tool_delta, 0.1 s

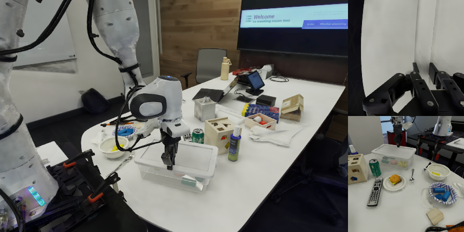R -23 501 585, -1 100 -4, 30 4 95, 24. Camera 631, -1 44 90, 100 2 0

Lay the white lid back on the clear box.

R500498500501500500476
